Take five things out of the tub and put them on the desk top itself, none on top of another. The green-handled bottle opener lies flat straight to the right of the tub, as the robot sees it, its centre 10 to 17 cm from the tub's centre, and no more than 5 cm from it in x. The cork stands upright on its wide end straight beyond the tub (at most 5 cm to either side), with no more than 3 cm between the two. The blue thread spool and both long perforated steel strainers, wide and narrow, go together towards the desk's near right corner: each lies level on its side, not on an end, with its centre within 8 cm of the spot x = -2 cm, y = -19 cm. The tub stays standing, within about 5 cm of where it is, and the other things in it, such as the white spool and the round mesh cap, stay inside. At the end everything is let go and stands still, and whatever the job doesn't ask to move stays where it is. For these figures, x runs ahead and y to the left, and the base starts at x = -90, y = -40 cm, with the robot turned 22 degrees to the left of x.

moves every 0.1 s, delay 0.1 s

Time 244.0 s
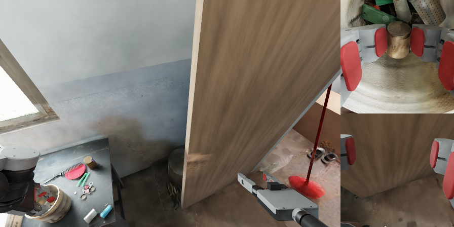C544 R601686326500567574600499500106e610615189 L353713304514599506447502585033e397602282 E500545

L499497501
hold
hold
hold
L499492499500500502500
L499485498499500503500
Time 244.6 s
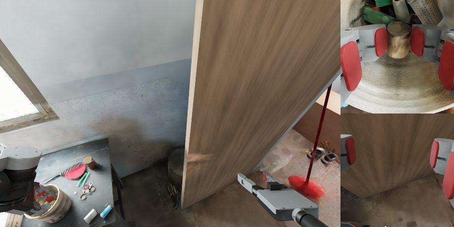C544 R601686326500567574600499500106e610615190 L352711304512599505447502585033e399601282 E500545

L499483499499501503500
L498483500499501503500
L499481500499501503500
L498478500499501504500
L498473499498502505500
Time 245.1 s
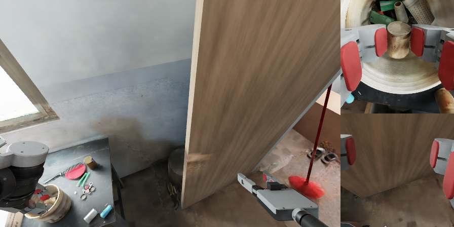C545 R601686326500567574600499500106e610615189 L351701303506600503448501585033e405598285 E500545

L499470499498503505500
L502467499498504505500
L505464497498506504500
L505471499499505503500
L503478499499503502500
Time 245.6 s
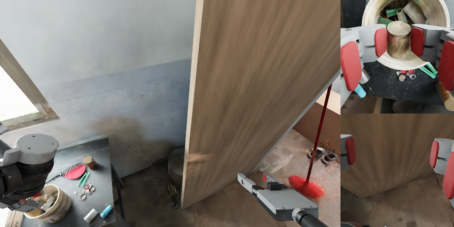C545 R601686326500567574600499500106e610615189 L352684301497600498454500589033e412593287 E500545

L503489499
L501497501
hold
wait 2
L503500491503517503500
L506500483506533506500
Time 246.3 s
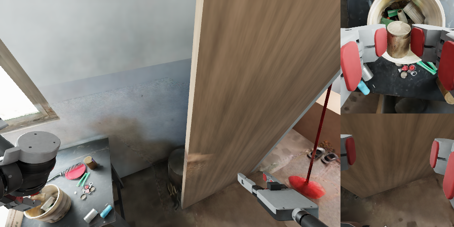C545 R601686326501567574600499500106e610615189 L353680301494600499462499593033e415591287 E500545

L510501480506535506500
L510501478506536506500
L509500478506536506500
L508500479506536506500
L507501479506535506500
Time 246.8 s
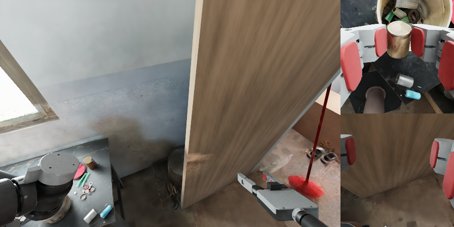C545 R601686326500567574600499500106e610615189 L358680291489598518533487594033e424599278 E500545

L506501479506535506500
L508503481506535505496
L509504486508538506500e455506508
L509508487509531507507e464519492
L508512488510522508500
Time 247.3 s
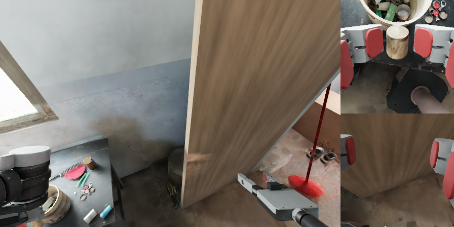C545 R601686326500567574600499500106e610615190 L362681281496593536587485548030e411601280 E500545

L513524493514517509500
L516534496517513510500
L500500500500500500500
L500500500500500500500
L500506508507506506500
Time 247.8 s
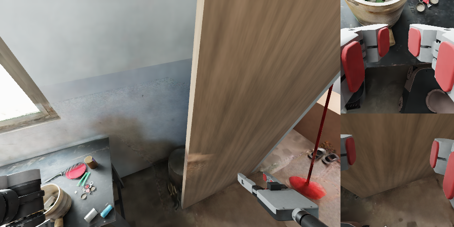C545 R602686325501567574600499500106e610614189 L367689281497586552596489524030e409612271 E500545

L503505498
hold
hold
hold
hold
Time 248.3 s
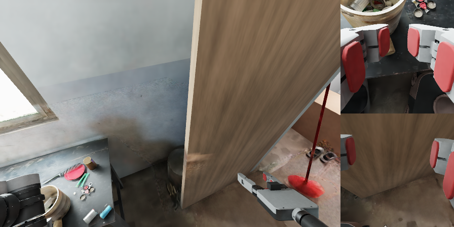C545 R601686326500567574600499500106e610615190 L368691280496584554597490522030e410613268 E500545

hold
hold
hold
hold
hold
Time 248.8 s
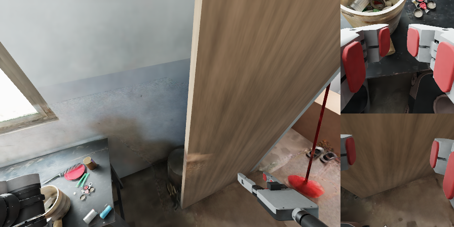C545 R601686326500567574600499500106e610615190 L368691280496584554597490522030e410613268 E500545

hold
hold
hold
hold
hold
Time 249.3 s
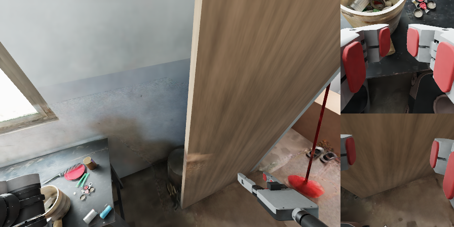C545 R601686326500567574600499500106e610615190 L368691280496584554597490522030e410613269 E500545

hold
hold
hold
hold
hold
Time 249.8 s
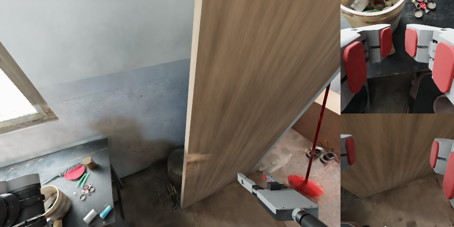C545 R601686326500567574600499500106e610615190 L368691280496584554597490522027e410613269 E500545

hold
hold
hold
hold
hold
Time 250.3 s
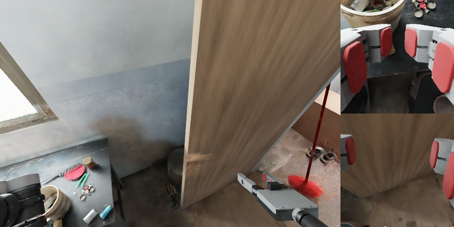C545 R601686326500567574600499500106e610615190 L368691280496584554597490522025e410613269 E500545

hold
hold
hold
hold
hold
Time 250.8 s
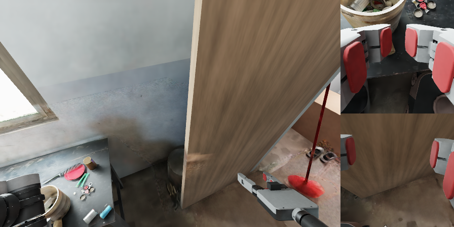C545 R601686326500567574600499500106e610615190 L368691280496584554597490522025e410613269 E500545

hold
hold
hold
hold
hold
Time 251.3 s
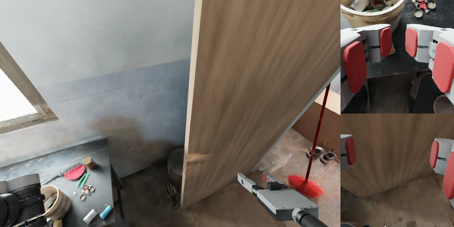C545 R601686326500567574600499500106e610615190 L368691280496584554597490522025e410613269 E500545

hold
hold
hold
hold
hold
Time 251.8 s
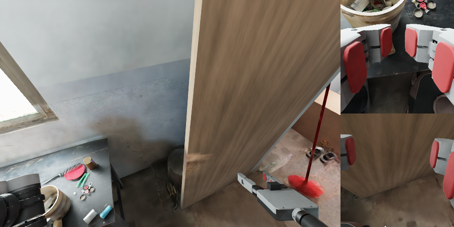C545 R601686326500567574600499500106e610615190 L368691280496584554597490522025e410613269 E500545

hold
hold
hold
hold
hold
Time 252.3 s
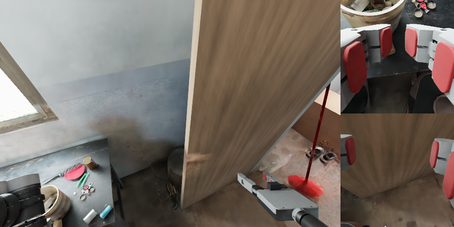C545 R601686326500567574600499500106e610615190 L368691280496584554597490522025e410613269 E500545

hold
hold
hold
hold
hold
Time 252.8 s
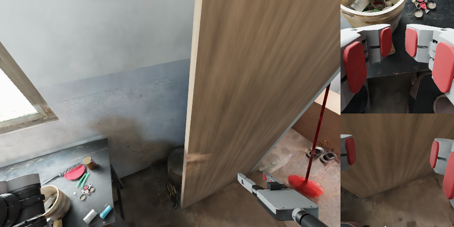C545 R601686326500567574600499500106e610615190 L368691280496584554597491522024e410613269 E500545

hold
hold
hold
hold
hold
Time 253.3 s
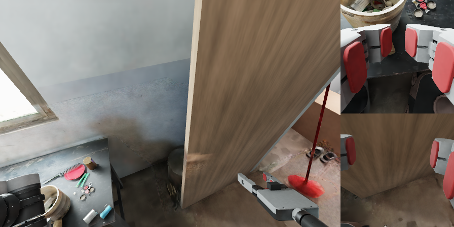C545 R601686326500567574600499500106e610615190 L368691280496584554597491522025e410613269 E500545

hold
hold
hold
hold
hold
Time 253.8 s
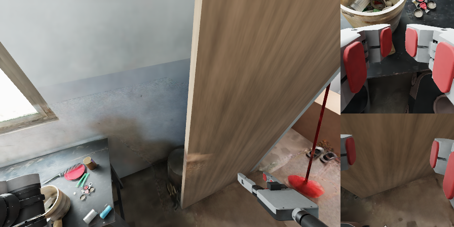C545 R601686326500567574600499500106e610615190 L368691280496584554597491522025e410613269 E500545

hold
hold
hold
hold
hold
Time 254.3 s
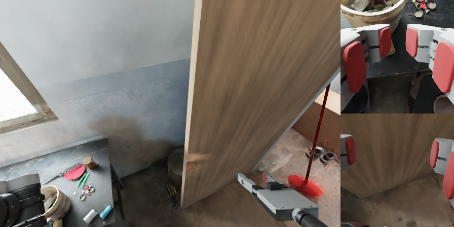C545 R601686326500567574600499500106e610615190 L368691280496584554597491522025e410613269 E500545

hold
hold
hold
hold
hold
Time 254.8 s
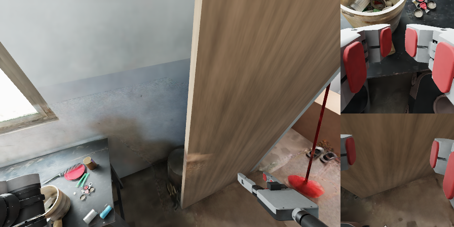C545 R601686326500567574600499500106e610615190 L368691280496584554597491522024e410613269 E500545

hold
hold
hold
hold
hold
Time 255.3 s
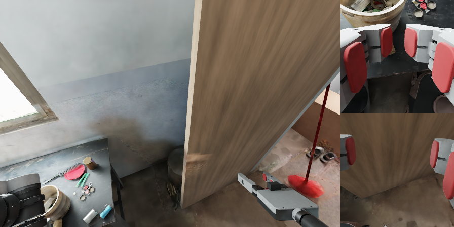C545 R601686326500567574600499500106e610615190 L368691280496584554597491522026e410613269 E500545

hold
hold
hold
hold
hold
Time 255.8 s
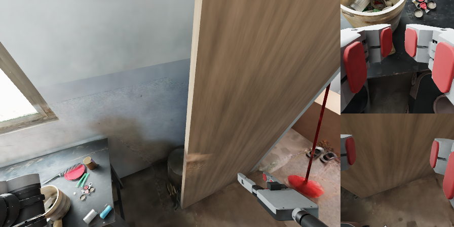C545 R601686326500567574600499500106e610615190 L368691280496584554597491522026e410613269 E500545

hold
hold
hold
hold
hold
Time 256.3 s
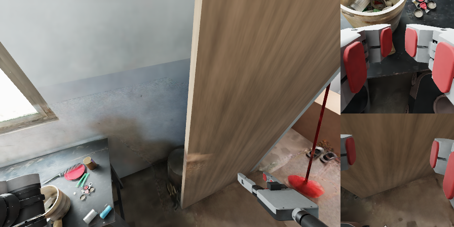C545 R601686326500567574600499500106e610615190 L368691280496584554597491522026e410613269 E500545

hold
hold
hold
hold
hold
